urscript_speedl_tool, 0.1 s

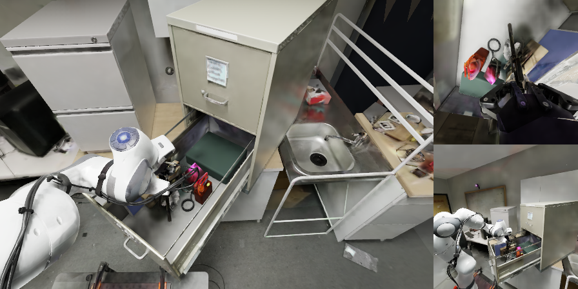R -210 688 457, 3 94 34, -100 0 8, 24. Camera 1006, 0 75 66, 100 0 0

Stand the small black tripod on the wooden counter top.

speedl(in_tool([-0.006, 0.001, -0.025, 0.00, 0.00, 0.00]), a=5)
rq_move(255)
